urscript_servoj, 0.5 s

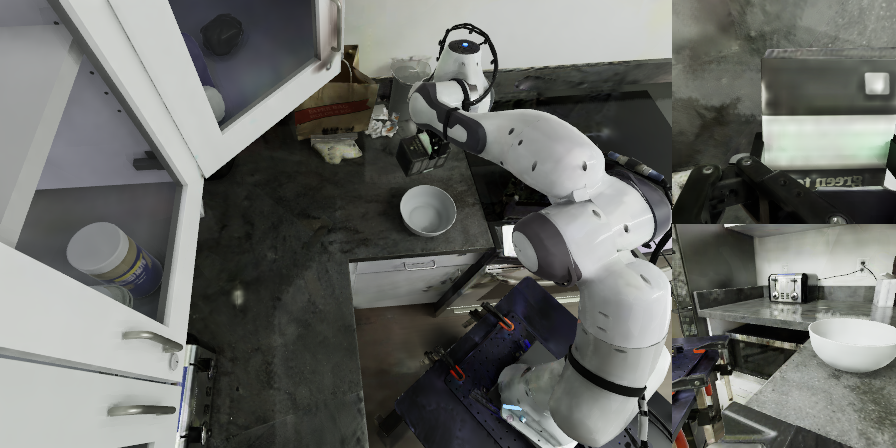R joints -3 32 -23 -86 15 117 -101, 656 -246 161, 2 1 -100, -94 33 -1, 86. Camera 291 417 1031, 35 -30 -89, -64 -77 0
servoj([-0.0473, 0.5622, -0.4019, -1.5088, 0.2597, 2.0337, -1.7682])
rq_move(6)

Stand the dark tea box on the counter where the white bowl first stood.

servoj([-0.0520, 0.5834, -0.4009, -1.4698, 0.2440, 2.0080, -1.7495])
rq_move(47)
